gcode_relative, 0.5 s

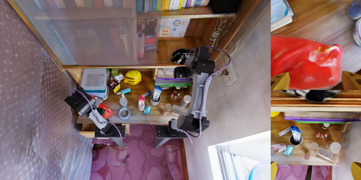R 271 -255 478, 45 0 -89, 1 -100 0, 93. L 188 319 116, 39 -31 -87, -48 -87 9, 63. Camera -195 22 1166, 46 2 -89, 1 -100 -1

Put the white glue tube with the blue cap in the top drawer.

T2 G91 G1 X40.2 Y-35.0 Z11.3 A-0.8 B0.2 C-4.5 S63.4
